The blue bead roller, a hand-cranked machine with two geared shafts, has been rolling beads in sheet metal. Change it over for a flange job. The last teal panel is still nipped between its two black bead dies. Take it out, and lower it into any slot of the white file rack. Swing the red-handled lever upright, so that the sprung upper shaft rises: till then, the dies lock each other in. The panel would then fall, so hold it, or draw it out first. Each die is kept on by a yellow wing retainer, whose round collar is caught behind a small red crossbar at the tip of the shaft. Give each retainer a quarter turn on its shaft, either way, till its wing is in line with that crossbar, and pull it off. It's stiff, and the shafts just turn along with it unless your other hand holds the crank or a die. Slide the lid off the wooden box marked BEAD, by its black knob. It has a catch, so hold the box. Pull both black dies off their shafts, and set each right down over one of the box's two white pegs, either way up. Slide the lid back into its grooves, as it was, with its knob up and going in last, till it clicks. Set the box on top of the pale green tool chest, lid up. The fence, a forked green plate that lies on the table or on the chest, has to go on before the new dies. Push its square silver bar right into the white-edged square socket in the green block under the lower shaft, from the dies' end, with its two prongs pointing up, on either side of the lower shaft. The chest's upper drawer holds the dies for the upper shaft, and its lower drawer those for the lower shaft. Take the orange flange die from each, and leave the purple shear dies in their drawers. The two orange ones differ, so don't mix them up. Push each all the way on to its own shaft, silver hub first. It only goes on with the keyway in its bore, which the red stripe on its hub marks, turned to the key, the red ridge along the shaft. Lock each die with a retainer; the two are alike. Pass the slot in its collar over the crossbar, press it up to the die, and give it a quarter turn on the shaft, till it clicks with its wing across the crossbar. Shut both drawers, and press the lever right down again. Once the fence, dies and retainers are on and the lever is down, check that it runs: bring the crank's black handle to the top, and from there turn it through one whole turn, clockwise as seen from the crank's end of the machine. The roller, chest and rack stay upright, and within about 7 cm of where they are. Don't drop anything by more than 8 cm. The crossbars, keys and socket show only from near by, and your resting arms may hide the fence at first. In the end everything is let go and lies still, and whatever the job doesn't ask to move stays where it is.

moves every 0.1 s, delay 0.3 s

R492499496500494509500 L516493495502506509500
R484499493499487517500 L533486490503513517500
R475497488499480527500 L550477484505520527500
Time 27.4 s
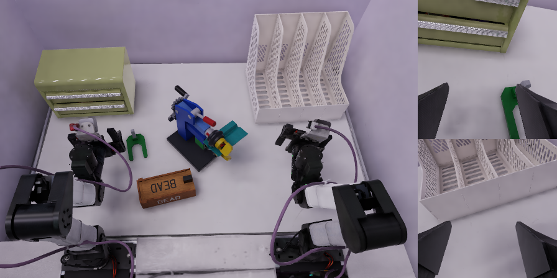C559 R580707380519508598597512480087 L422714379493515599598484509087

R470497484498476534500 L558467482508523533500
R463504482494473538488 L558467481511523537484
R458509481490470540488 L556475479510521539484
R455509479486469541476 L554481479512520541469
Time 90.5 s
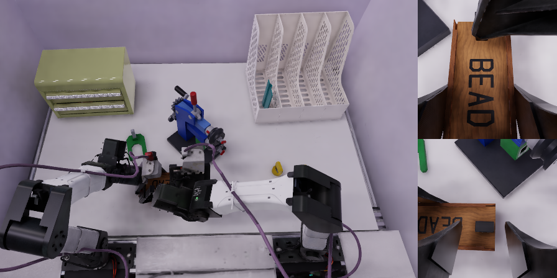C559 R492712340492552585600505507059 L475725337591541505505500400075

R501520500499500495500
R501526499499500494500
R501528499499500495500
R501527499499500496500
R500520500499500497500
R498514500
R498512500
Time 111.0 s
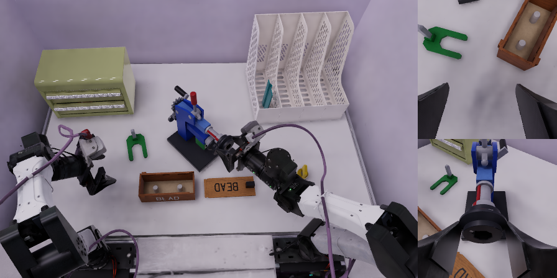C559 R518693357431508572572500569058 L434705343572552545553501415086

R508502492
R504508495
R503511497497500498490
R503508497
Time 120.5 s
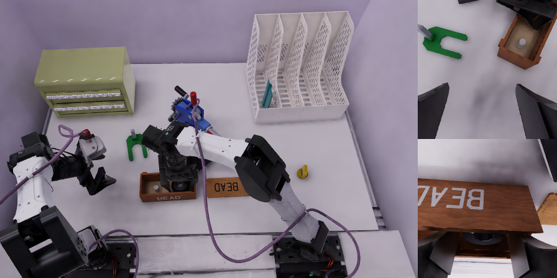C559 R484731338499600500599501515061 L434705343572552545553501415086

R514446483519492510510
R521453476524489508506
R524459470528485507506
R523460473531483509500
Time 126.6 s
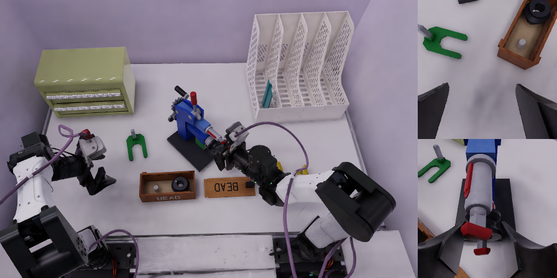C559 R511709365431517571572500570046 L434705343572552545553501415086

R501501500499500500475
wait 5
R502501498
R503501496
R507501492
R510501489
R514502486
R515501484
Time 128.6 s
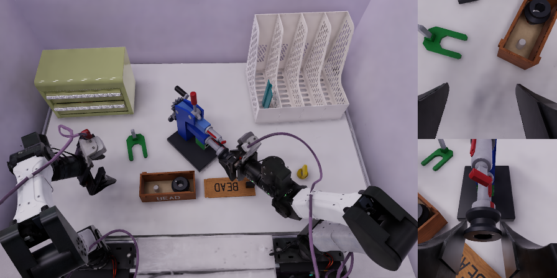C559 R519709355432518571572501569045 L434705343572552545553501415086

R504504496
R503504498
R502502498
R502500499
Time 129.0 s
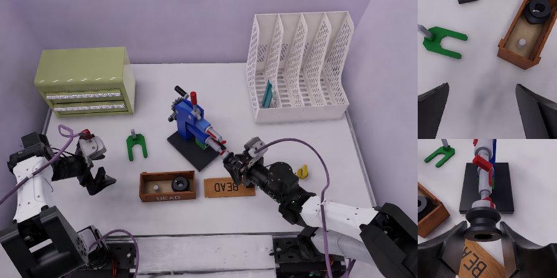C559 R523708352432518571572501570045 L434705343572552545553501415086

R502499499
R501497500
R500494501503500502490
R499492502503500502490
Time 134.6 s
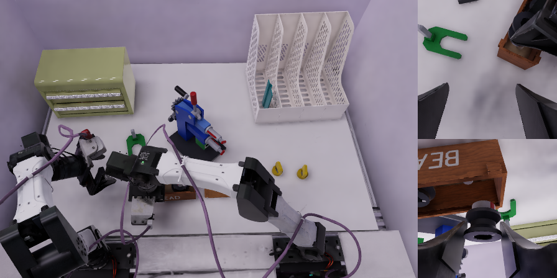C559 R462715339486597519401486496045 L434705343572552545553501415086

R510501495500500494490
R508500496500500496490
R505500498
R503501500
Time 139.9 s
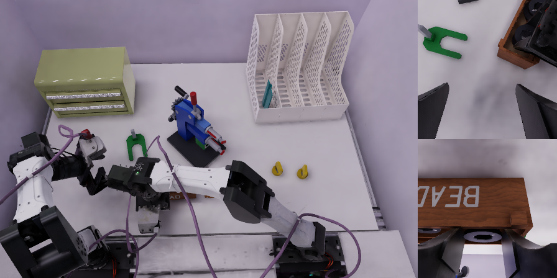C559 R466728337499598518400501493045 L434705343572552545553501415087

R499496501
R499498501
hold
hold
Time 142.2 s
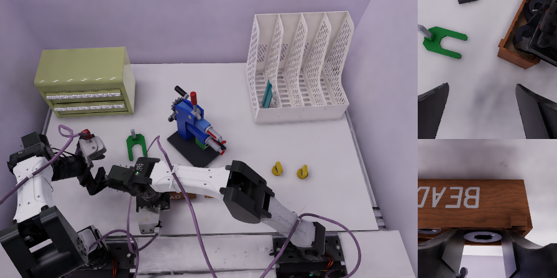C559 R466728336499598517400501491045 L434705343572552545553501415087

R501510499
R501510499
R502510500
R502510499
R501506500
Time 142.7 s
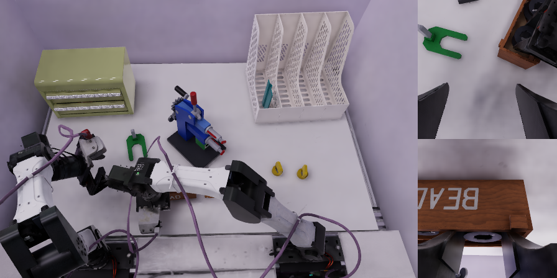C559 R465729337499598518400501491045 L434705343572552545553501415087

R501503499
R501498500
R500493499
R500491500
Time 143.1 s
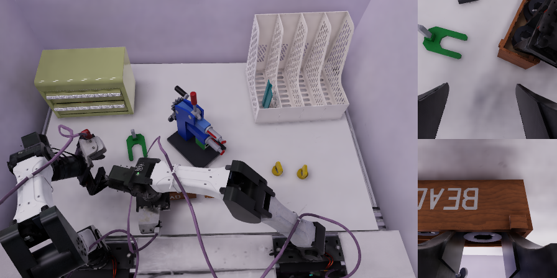C559 R465729337499598518400500491045 L434705343572552545553501415087

R499490500
R500492501
R500495500
R499495501
R499495501
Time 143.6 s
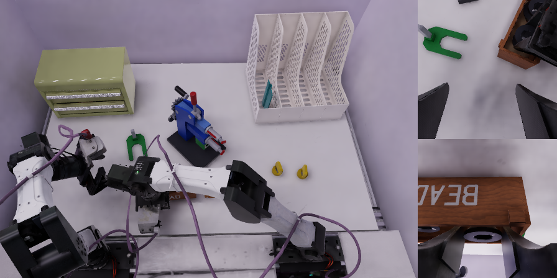C559 R465727336499598517400500491045 L434705343572552545553501415087

R499495501
R499496501
R499498501
hold
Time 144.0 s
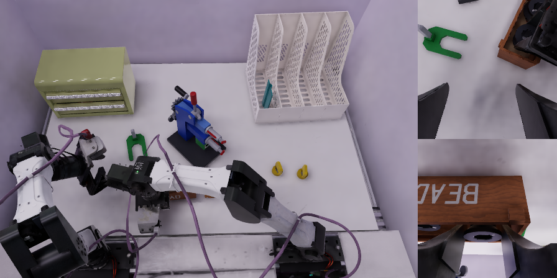C559 R465727336499599517400500491045 L434705343572552545553501415087

hold
hold
hold
hold
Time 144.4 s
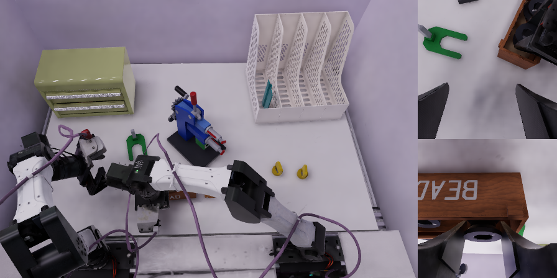C559 R465726336499599517400500491045 L434705343572552545553501415087

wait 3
R501500500
R503500500500499499490
R503500500
R504500499
R503500499
R503500500
R503500500
R503500500
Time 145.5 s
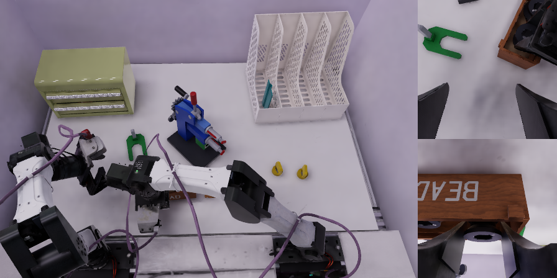C559 R465726336499599517400501490045 L434705343572552545553501415087

R503500500
R503500500
R503500500
R502499500
R501498500
R500497500
R500496500
R500496500
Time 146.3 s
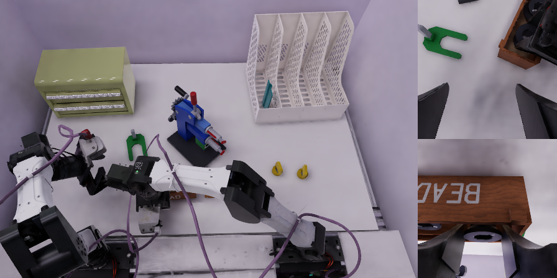C559 R466727336500599517401502490045 L434705343572552545553501415087

R500496500
R500496500
R500496500
R500496500
R500497500
R500497500
R500497500
R500497500
R500497500
R500497500
R500497500
R500498501
R499505501
R499512501
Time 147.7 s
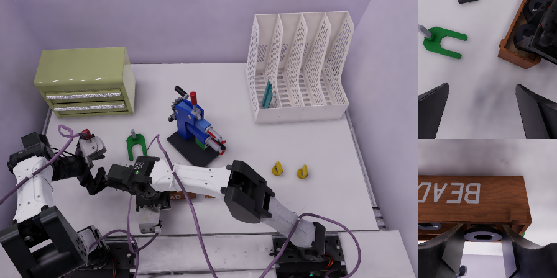C559 R466727336500599517401501490045 L434705343572552545553501415087

R499517501
R498519501500500501490
R498515501
R497512501
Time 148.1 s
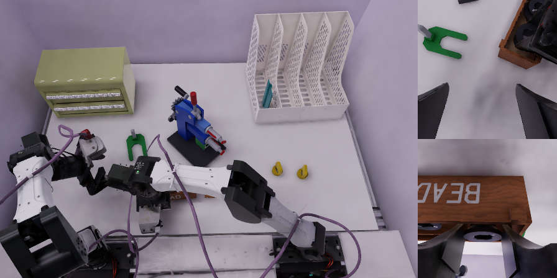C559 R466727336500599517401501490045 L434705343572552545553501415087

R498512500
R499512500
R499512500
R499512500
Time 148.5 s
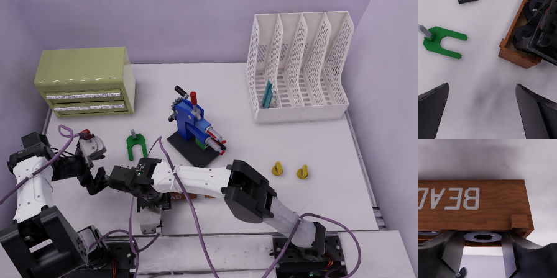C559 R466729336499598518401500490045 L434705343572552545553501415087

R499512500
R499511500
R499511500
R499511500
R500510500
R499510500
R500507500
R500504500
R500502500499500499509
R500500500
R500500500499500499514
R500500500499500499507
hold
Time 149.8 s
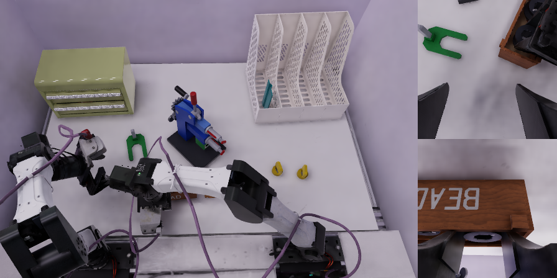C559 R466729336498598518401500490045 L434705343572552545553501415087

R499499498
R500498498
R500498498
R501498498
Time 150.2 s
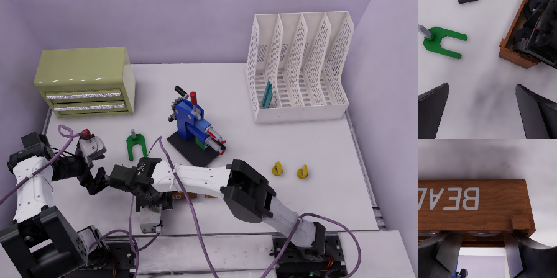C559 R466729337499598518400500490053 L434705343572552545553501415087

R500494498500500501500
R500491499
R499480499501500504500
R499470500502500506500
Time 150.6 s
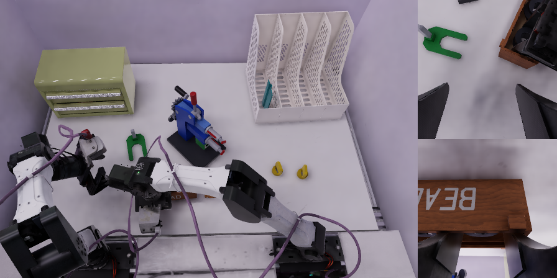C559 R465729337498598517400500490053 L434705343572552545553501415087

R497459500503500509500
R496447501504500512500
R501441502505504515500
R506441502505507517500
R522453503506518520505
R531464506507528524505
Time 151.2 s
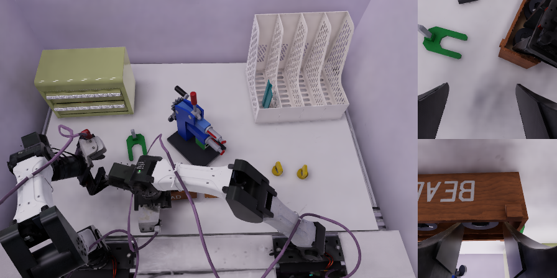C559 R465725337495598518401497490053 L434705343572552545553501415087

R538472508508537528506
R537472513510542532500
R531473515510545536500
R527474516509546538500
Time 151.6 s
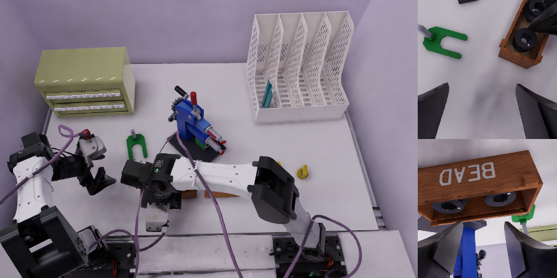C559 R475717335489597521401488503057 L434705343572552545553501415087

R519476516506546540500
R514477516504545542500
R512478515502545543500
R512479514501544544500
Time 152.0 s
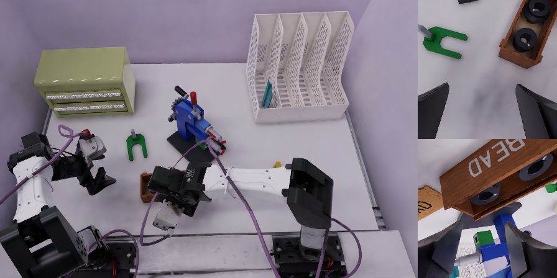C559 R489715335479592533413467537058 L434705343572552545553501415087

R512479513501544545500
R512479513501544545500
R512479513501544545500
R512478514501544545500
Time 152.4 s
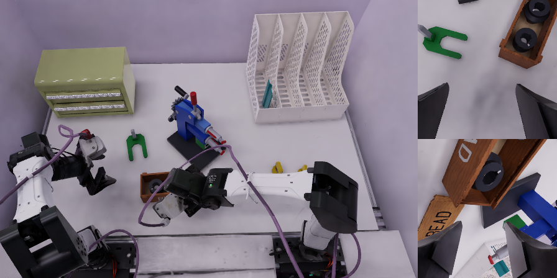C559 R496715337468585543446447565058 L434705343572552545553501415087

R514479514501544546500
R515479514501544546500
R516479513501545546500
R516479513501545546500
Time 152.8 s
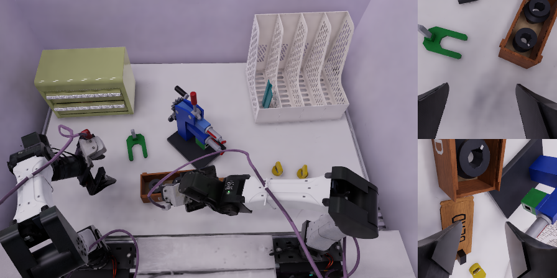C559 R502715337462575554490438578058 L434705343572552545553501415087

R518480513501545546500
R520482512501544546500
R526483513501543546500
R531485514502543547500
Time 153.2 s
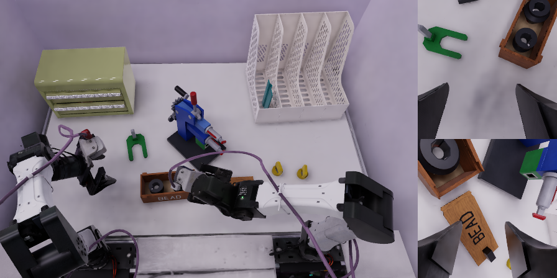C559 R509715338463565567538445574058 L434705343572552545553501415087

R539488516502542548500
R544490516503540549500
R546492516503538549500
R545493516503537548500
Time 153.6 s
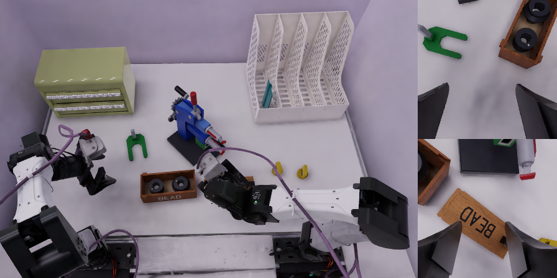C559 R518715339470556577576466555058 L434705343572552545553501415087

R534497514503531538500
R526503512502525528500
R515510508501517514500
R510514507501511505500
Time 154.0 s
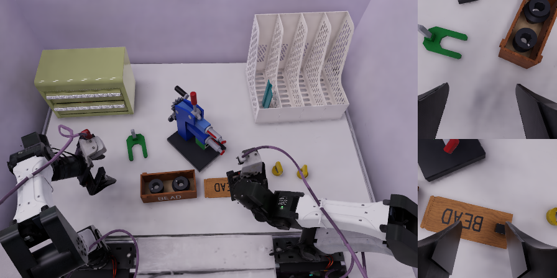C559 R533718342479549585597499525058 L434705343572552545553501415087

R505508506502508502500
R504504507503507502500
R503496507505506505500
R502493508506506506500
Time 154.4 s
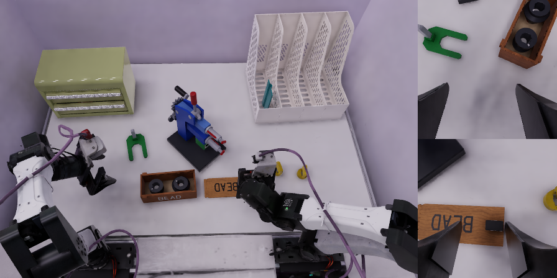C559 R538723342486551585599508512058 L434705343572552545553501415087

R502492508506506506500
R502492508506506506500
R503492508506506505500
R503492508506506505500
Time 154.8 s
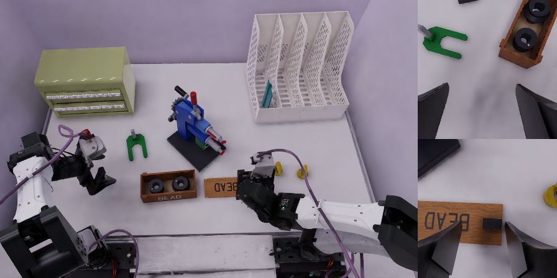C559 R538725342487553584599506511058 L434705343572552545553501415087

R502493507505505505500
R501494505504503504500
R500495503503502503500
R499496501
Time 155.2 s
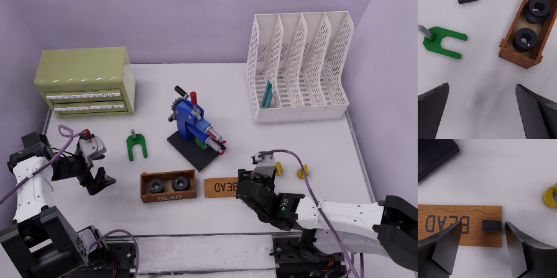C559 R539724343489551585599508509058 L434705343572552545553501415087

R499497500
hold
hold
hold
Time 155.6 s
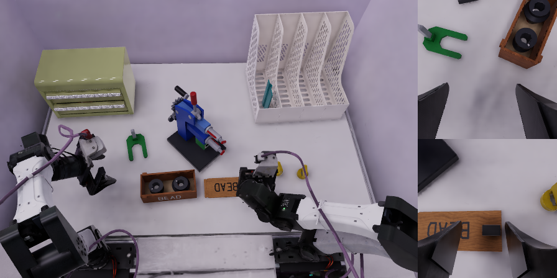C559 R539723344490547587599511506058 L434705343572552545553501415087

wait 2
R503507498498499496500
R505513498496500493500
R507520497494500490500
R509527496493500487500
R506526496495499491500
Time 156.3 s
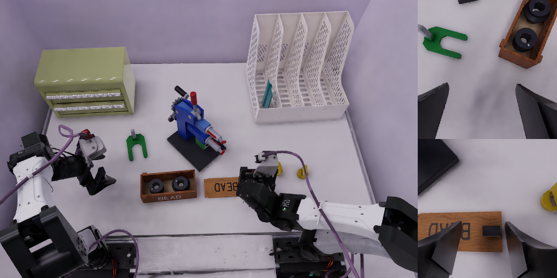C559 R539723344490547588599511506058 L434705343572552545553501415087

R503522498497500495500
R501514499
R498507500
R498502501
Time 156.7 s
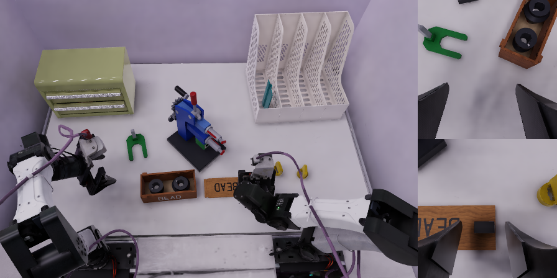C559 R541729343495552585600502505058 L434705343572552545553501415087

R498502500
R500503500
R500503500
R501503500
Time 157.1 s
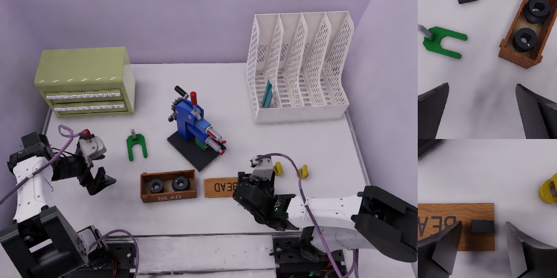C559 R541731343495553585600501505058 L434705343572552545553501415087

R500502499
hold
R500501500500499499482
R501501500500500499482
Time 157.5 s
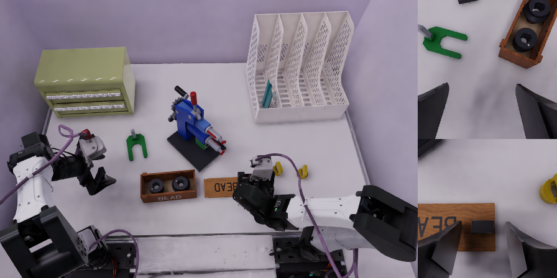C559 R541732343495553585600501505058 L434705343572552545553501415087

R501501500500500499486
hold
hold
hold
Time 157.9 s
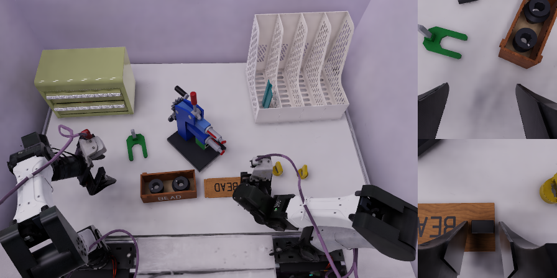C559 R541732343495553585600501505042 L434705343572552545553501415087

R500499500500500500480
R500499500500499500480
R500499500500500500485
R500499500500499500494
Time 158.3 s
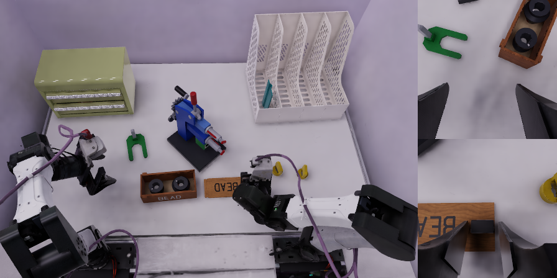C559 R541732343495553585600501505038 L434705343572552545553501415087

R500499500500499500493
R500500500500500500493
R500499500500499500478
R500499500
hold
